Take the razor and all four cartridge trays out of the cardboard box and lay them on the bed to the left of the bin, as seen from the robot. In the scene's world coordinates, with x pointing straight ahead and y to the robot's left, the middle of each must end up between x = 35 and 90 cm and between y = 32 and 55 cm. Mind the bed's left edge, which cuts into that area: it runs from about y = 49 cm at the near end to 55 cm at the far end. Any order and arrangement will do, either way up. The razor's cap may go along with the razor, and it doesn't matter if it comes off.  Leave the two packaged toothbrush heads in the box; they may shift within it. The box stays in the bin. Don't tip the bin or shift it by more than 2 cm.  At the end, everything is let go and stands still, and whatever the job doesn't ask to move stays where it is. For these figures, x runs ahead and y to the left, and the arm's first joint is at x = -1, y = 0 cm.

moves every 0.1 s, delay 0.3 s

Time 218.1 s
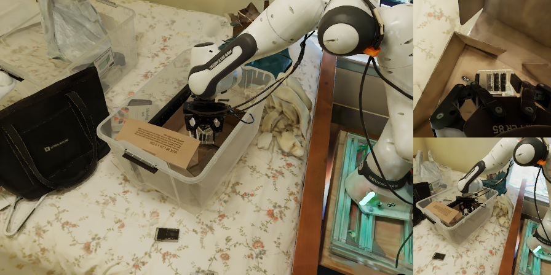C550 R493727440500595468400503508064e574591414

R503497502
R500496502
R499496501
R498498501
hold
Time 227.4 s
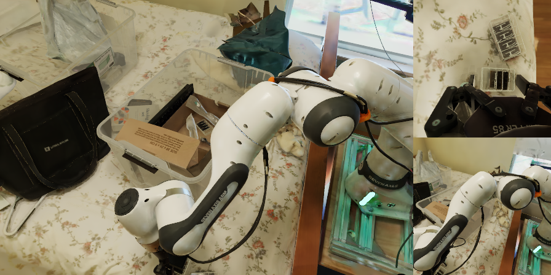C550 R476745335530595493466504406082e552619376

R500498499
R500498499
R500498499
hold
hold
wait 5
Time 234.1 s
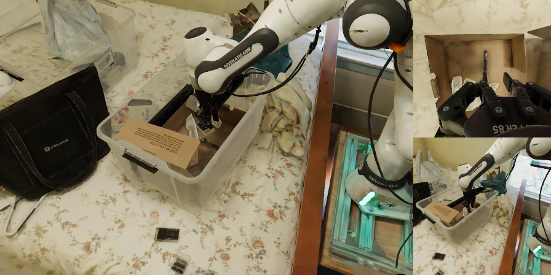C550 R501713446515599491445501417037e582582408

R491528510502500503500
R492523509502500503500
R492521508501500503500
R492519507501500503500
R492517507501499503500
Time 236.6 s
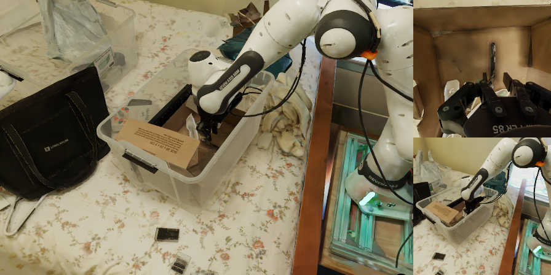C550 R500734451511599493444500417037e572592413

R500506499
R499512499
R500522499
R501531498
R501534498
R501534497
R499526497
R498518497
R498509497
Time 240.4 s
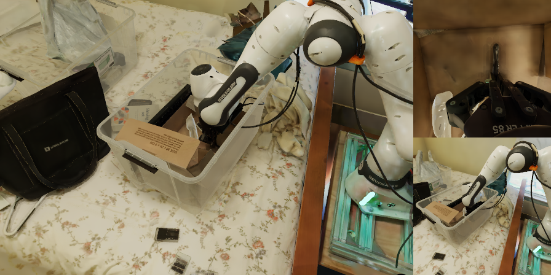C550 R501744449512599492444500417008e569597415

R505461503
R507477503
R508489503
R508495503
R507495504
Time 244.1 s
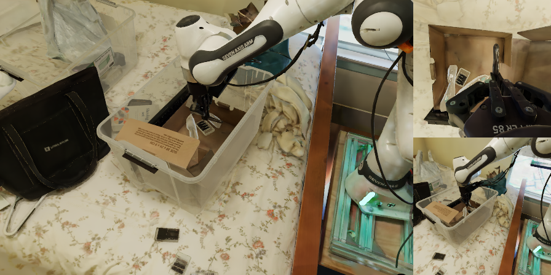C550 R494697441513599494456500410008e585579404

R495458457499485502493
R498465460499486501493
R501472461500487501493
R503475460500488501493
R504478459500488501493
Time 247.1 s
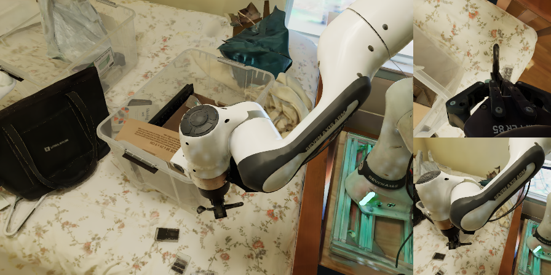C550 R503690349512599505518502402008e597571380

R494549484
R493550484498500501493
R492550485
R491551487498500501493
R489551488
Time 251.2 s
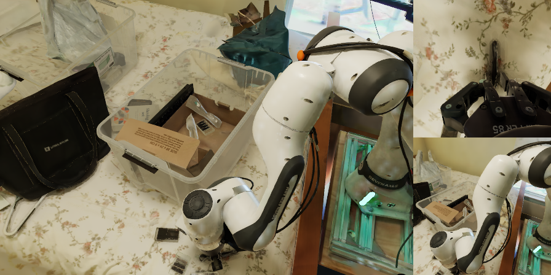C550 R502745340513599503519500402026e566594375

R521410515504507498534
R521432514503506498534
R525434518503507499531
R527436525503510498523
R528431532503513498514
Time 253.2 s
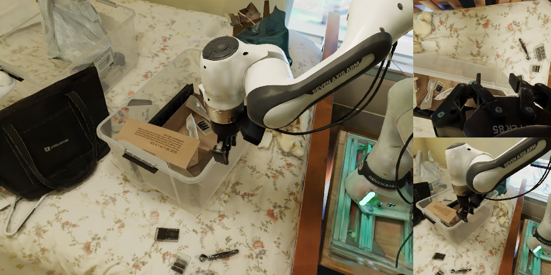C550 R510674386509599505462508408060e616565385

R499490542497511498500
R498494543497511498500
R496498542497510498500
R494504542497510498500
R492509542497510498500
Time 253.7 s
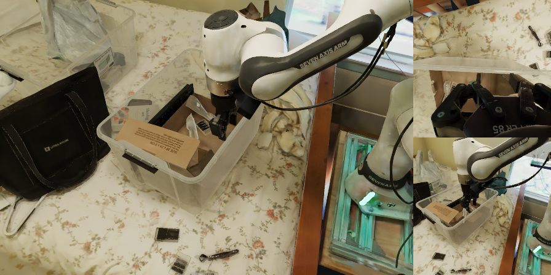C550 R510671403508600503448507415060e617565388

R490512541497509498500
R488516541497509499500
R486520540497509499500
R486522539496509499500
R486525538496509499500
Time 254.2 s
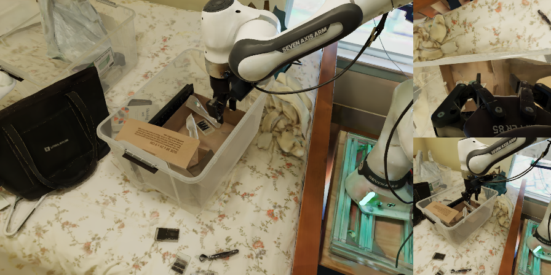C550 R510673420509600501437506423060e613566391

R486527538497509500500
R486528536497509500500
R487530535497508500500
R487531534497508500500
R487531534497508500500
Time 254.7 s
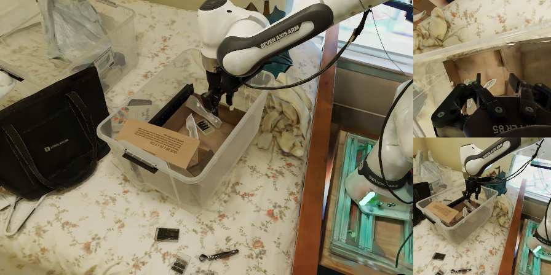C550 R508682435509600498428506431060e604568396

R487534533497508500500
R488536532497508500500
R488536531497507500500
R489538529497507500500
R489539526497506500500
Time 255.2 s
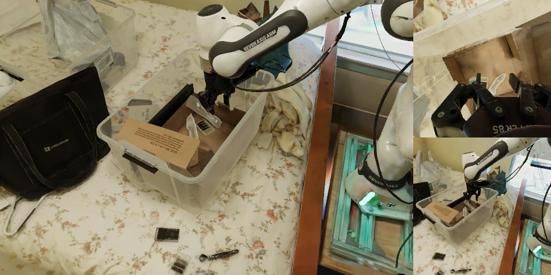C550 R506694447509600496421505439060e594573402

R490528518497504500500
R491527514497503500500
R491524511497502501500
R492523510497502501500
R493518508497501501500
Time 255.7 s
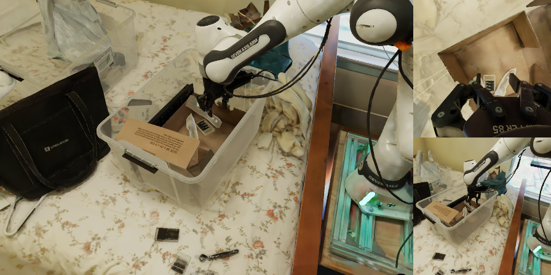C550 R505708457510599495416505446060e586579407

R494517507
R494514505
R494513503
R495512503498500501500
R495511502
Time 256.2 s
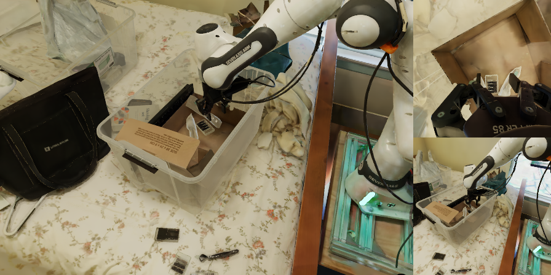C550 R504715460510599494414505449060e581583410

R495510502
R495510501
R496510501497500501500
R496507501497500501500
R495505501497500501500
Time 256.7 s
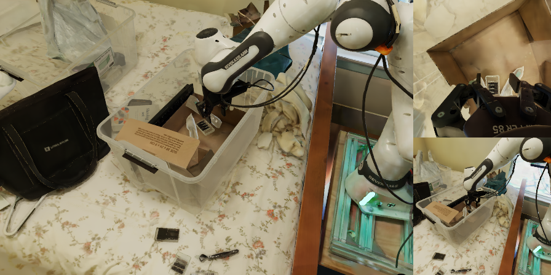C550 R504719460510599495414506449060e579585411

R495503501497499501500
R495501501497499501500
R495501501497499501500
R495501501497499501500
R496501500
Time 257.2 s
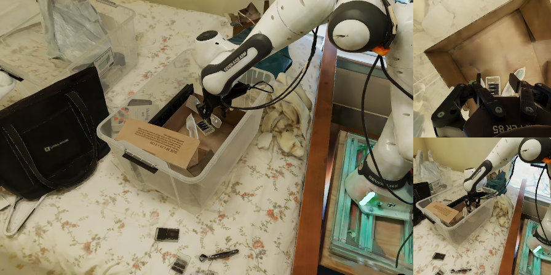C550 R504721460510599494414506449060e578586411

R497501499
R499501498
R500500497
R501499497
R501498498
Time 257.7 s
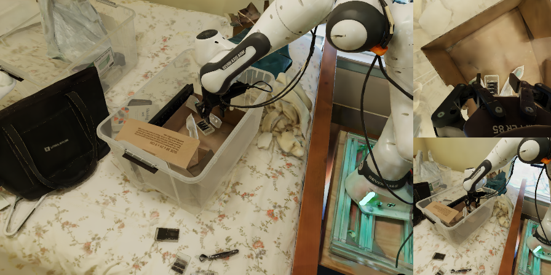C550 R503722461508599493414503449060e578586412

R502498499
R502499500
hold
hold
hold
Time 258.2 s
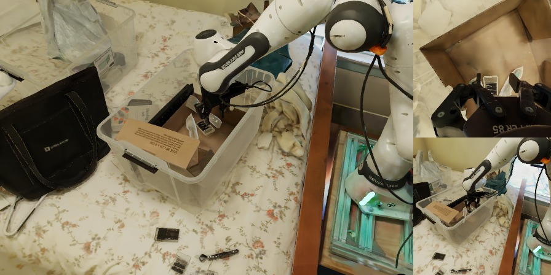C550 R503722460509599492414503448060e578587413

hold
R500506499
R500512499
R501526498
R501538496
R501547497
R500552498
R500551499
R500547499502499502500
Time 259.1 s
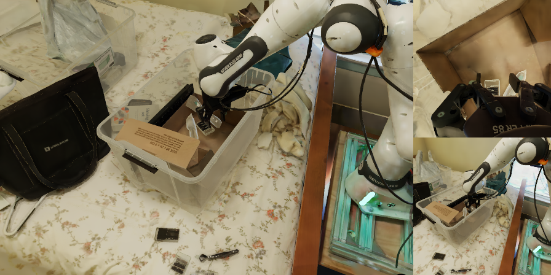C550 R504727459511599491414504449060e576589414

R499539500502499503500
R497532501502499503500
R495522503501500503500
R493515506
R487508514
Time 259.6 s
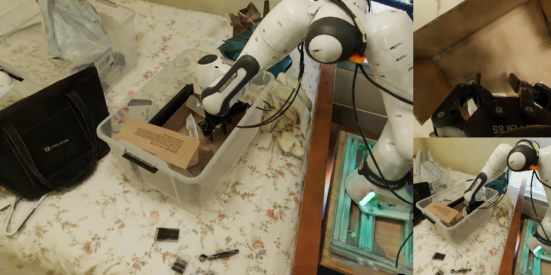C550 R506744458511599491415505448060e570597416

R482505520502500503500
R479504525
R479504526
R482503523
R485502520
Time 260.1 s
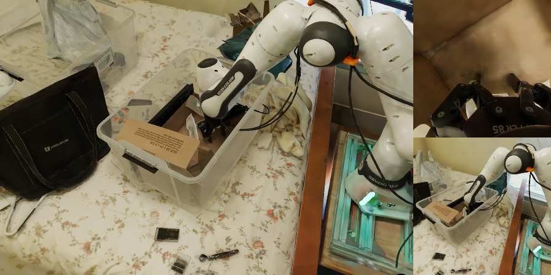C550 R504747461510599492414504448060e568600418

R489503514
R493503508
R496504505
R498504503
R498504502
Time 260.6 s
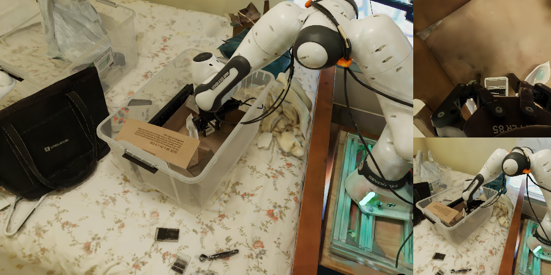C550 R499747468508599492414503449060e567604421

R499503502
R499503502
R499502502
hold
hold
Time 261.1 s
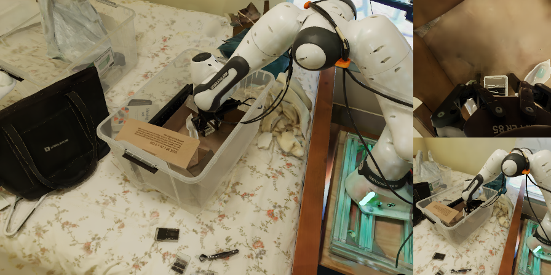C550 R498748468508599492414503449060e566605421

R501499501500499499460
R501499501500499499460
R501499501500500499460
R502500501501500499460
R502501501501500500460
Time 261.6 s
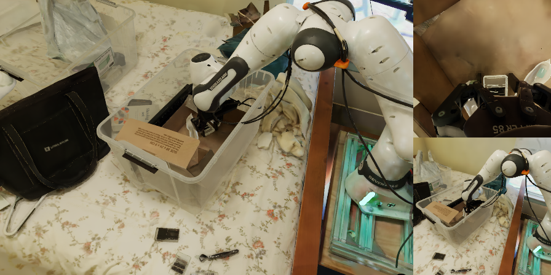C550 R498748468508599492415503448052e566606422

R502501500501500500460
R502501500501500500460
hold
hold
hold
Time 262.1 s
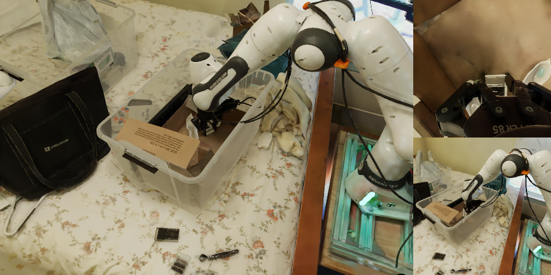C550 R498748468509599492415503448044e566606422

hold
R504498497
R506496493
R512494485
R517493477
R521490471
R522487468
R518475472
R513464478
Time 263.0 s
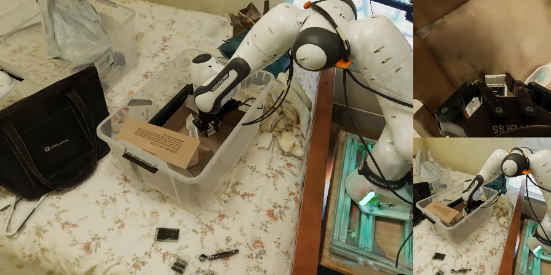C550 R500748466509599493415504447044e566604420

R506449487
R503438493
R503439495
R504443494
R505460493
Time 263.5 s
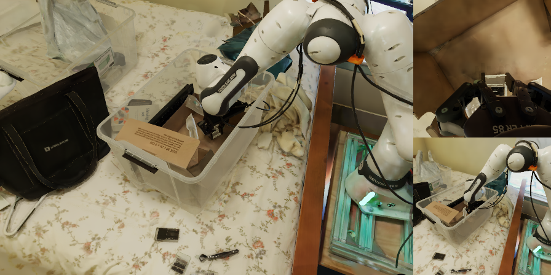C550 R504741460509599493415504447044e570596416

R505475493
R505486493
R504492493
R503493494
R502492495
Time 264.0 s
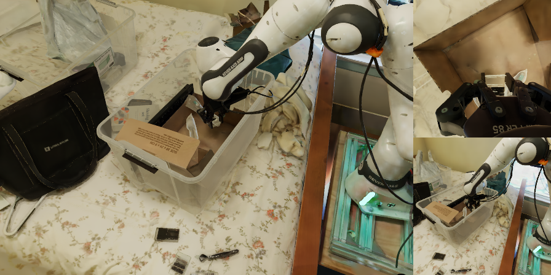C550 R504727460508599493415503447044e576588413

R501491495
R501492497
R501494498
R501497499
hold
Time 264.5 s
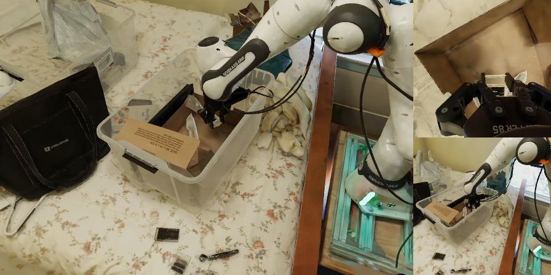C550 R505726459509599493415504448044e577587412

hold
R499502500
R499502501
R498502501
R498502501
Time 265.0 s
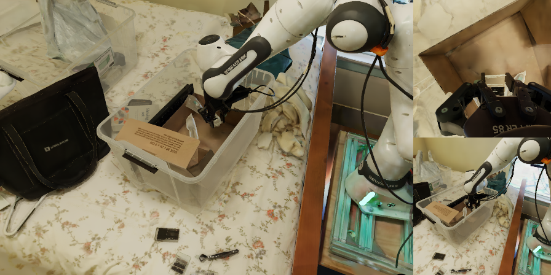C550 R505724458509599492415504448044e578586412

R498502501
R498502501
R498502501
R498502501
R498502501
R498502501
R498502501
R498502501
R498501501
R498501501
R498500501
R498500501
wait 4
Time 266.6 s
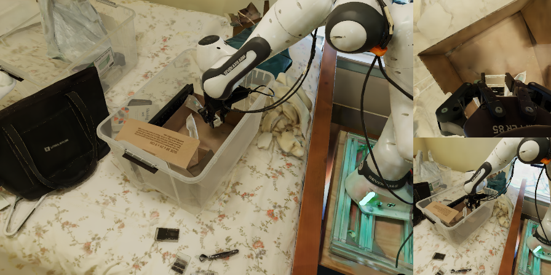C550 R505725458509599492415504448044e578586412

hold
R499493500
R499487499
R498471495
R498456491499499500490
R496438479499498499490
R494425469499497499490
R493421459499496498490
R492422452499495498490
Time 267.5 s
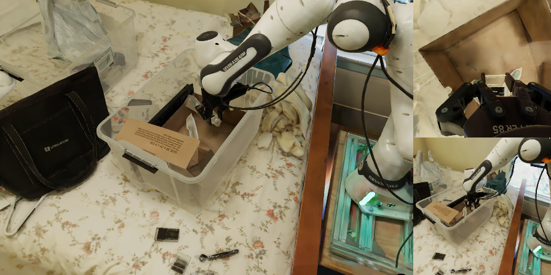C550 R502720459508599493415503447044e579585411

R493430451499495498490
R493439452499495498490
R495450457499496498490
R496458461500496498490
R493460458500496498490
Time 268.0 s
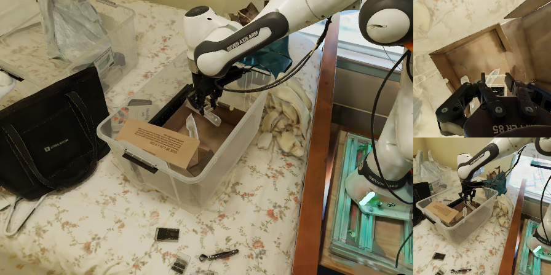C550 R495693445508599493418502442044e588576403

R490458452500495498490
R489461450500495498490
R490465452500495498490
R492471456500496497490
R492476458500496497490
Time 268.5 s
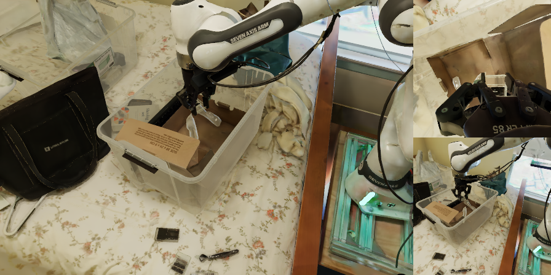C550 R489678430508599494422502438044e592573398

R491480458500496497490
R490482458500496497490
R489485456500496497490
R487489456500496497490
R486492456500497497490
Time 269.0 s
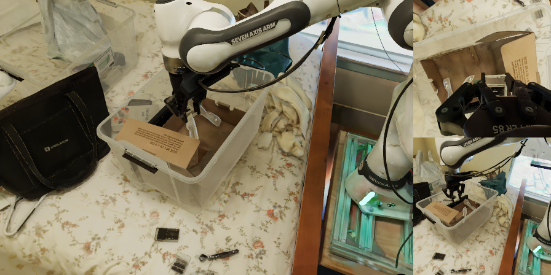C550 R483669413509599495426503433044e592573394

R485495456500497497490
R485497456500496497490
R485498456500496497490
R485500456501496497490
R484502455501496497490
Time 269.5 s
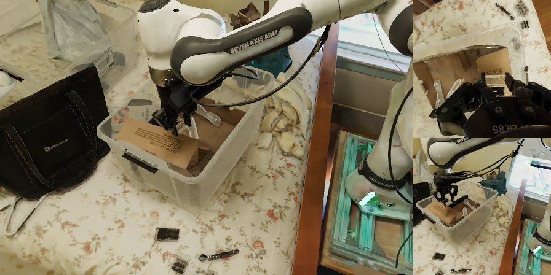C550 R477665396509599495429503430044e589574391

R485503455501496497490
R485506455501496497490
R485509456501496497490
R485510457501496497490
R486515458500496497490
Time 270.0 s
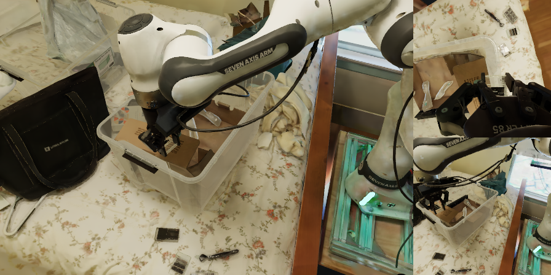C550 R471665379509599496433503426044e583578387

R486519458500496497490
R487521460501496497490
R489527463501495497490
R490531465501495498490
R491534467500496498490
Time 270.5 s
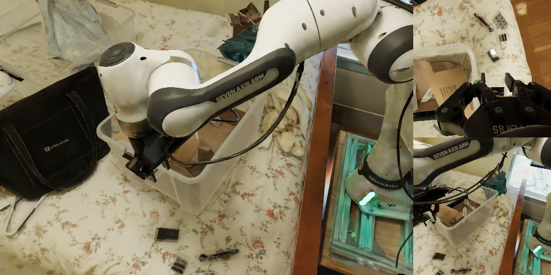C550 R465671364510599497436504423044e576584383

R491537471500496499490
R491540473500496500490
R492541475500496500490
R493543477500496501490
R495544479500496501490
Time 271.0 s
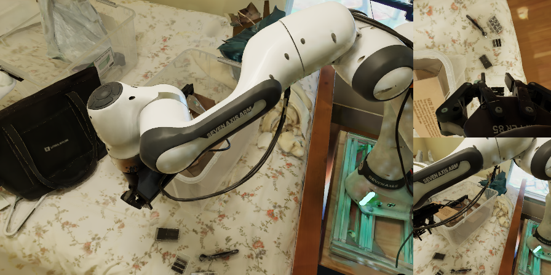C550 R462683352513599497441505420044e569591379

R496544480500496501490
R497545482500495500490
R498545483500495500490
R497546484500495500490
R497532487500496501490
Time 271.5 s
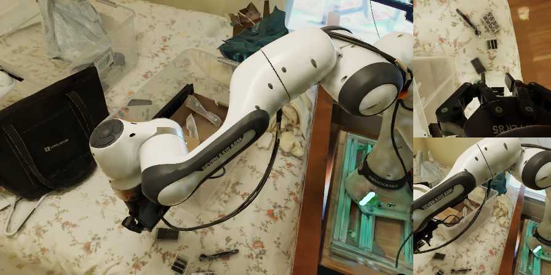C550 R460700345512599497444505417044e563598376

R496533488500496501490
R496535488500495501490
R496541487499495501490
R497532489500495500490
R497535490500495500490
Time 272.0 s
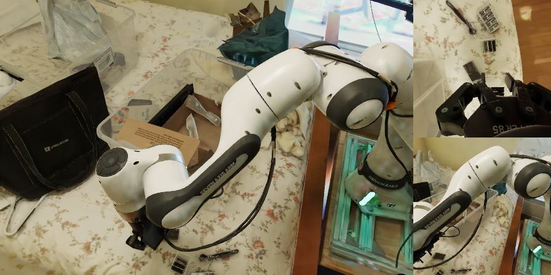C550 R460715341512599498446505416044e559605374

R497537490500495501490
R497539491499495501490
R498539492500495501490
R498533494500495500490
R497527495500496501490
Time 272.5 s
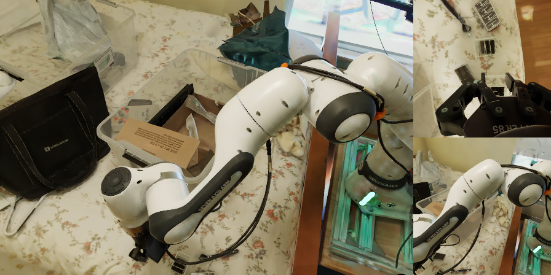C550 R459728338512599497448504415044e555612373

R497521496500496501490
R497517496500496501490
R498514497501496500490
R498512497501496500490
R499511497501496501490
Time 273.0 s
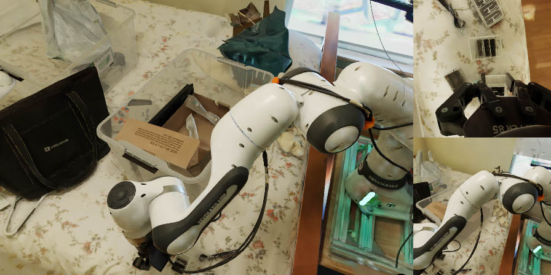C550 R459740337512599497449503414044e553619372

R499510497501497501490
R502506499501497501490
R504502500501497501490
R504500500501497500518
R504499500501497500518
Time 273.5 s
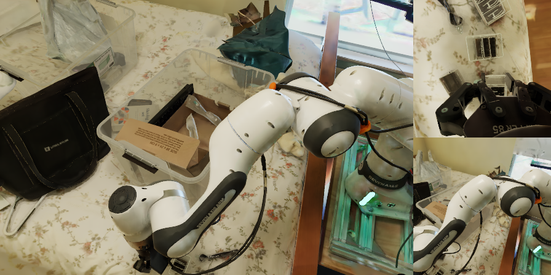C550 R459744336512599496450503414044e552622372

R504499500501497500518
R504499500501497500512
R504499500501497500500
R504499500501497500500
R504499500501497500500
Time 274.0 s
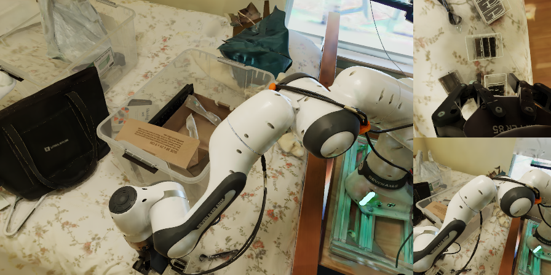C550 R459744336512599496450503414060e552622371

R504499501
R504499501
R503498501
R502498501
R502497501
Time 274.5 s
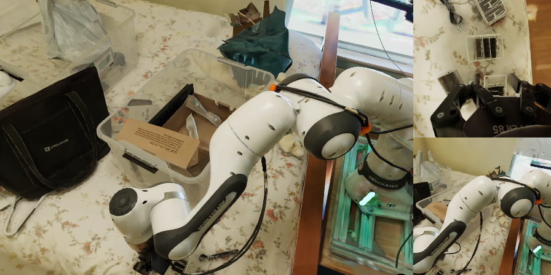C550 R459745336512599498452503412062e552622371

R501498500
R501499499
hold
hold
hold
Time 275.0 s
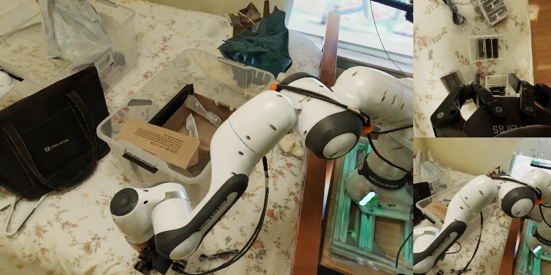C550 R460744337512599498452504412062e552621370

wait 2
R500494500
R500487500
R500471500
R501456500
R503442501500500499526
R507434502501500498526
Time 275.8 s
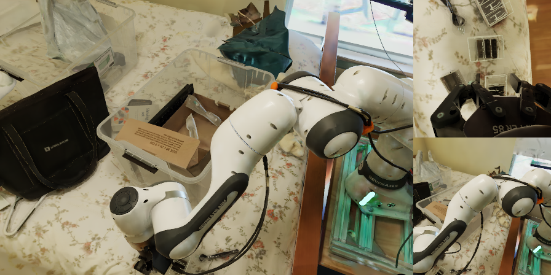C550 R460743336511599498452503412062e553620370

R509436503501500497524
R510441504501500497515
R510448504501500497507
R509453504500500497500
R509460504500500497500
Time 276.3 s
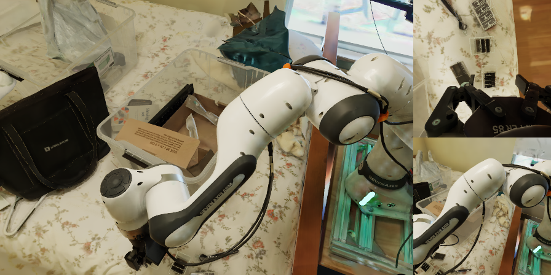C550 R458722335509600497452502412085e557610371

R508466504500500497500
R507474504500500497500
R507481504500500497500
R506489503500500497500
R506494503500500497500
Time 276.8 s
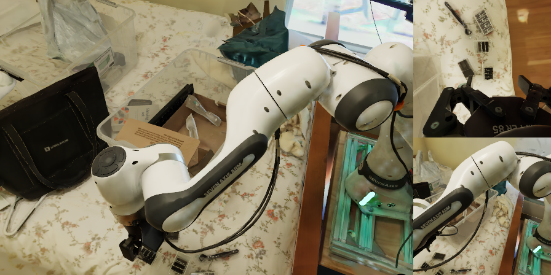C550 R458706335509600497452502412088e561602372

R505498503501500497500
R505498503501500497500
R504498503500500497500
R504498503
R502498502
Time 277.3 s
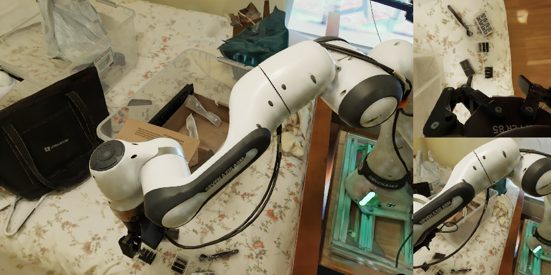C550 R459702336509600497452502412088e562600372

R501498501
R499498499
R499498498
R498499498
R498500499
